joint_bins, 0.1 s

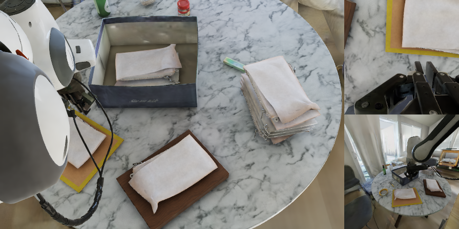R joints -5 3 20 -138 -7 143 48, 485 124 148, 4 -4 -100, 47 88 -1, 14. Camera -10 -192 869, 55 10 -83, 5 -99 -9

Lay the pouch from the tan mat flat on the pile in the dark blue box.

129 133 130 136 125 123 117 42
